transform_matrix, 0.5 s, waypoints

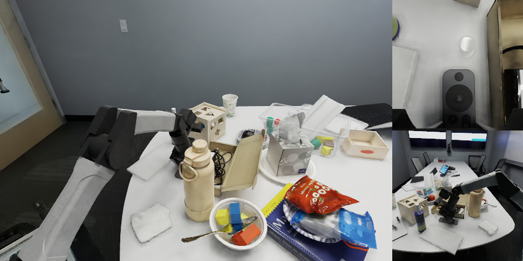R 518 157 14, 35 14 -92, 37 -93 0, 44. Camera 123 -333 569, 59 62 -52, 70 -71 -4
matrix: 0.861 0.367 0.354 0.518 0.338 -0.930 0.143 0.157 0.381 -0.004 -0.924 0.014; gripper: 0.044

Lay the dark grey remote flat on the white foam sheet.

matrix: 0.867 0.339 0.366 0.472 0.305 -0.941 0.147 0.215 0.394 -0.016 -0.919 0.055; gripper: 0.033
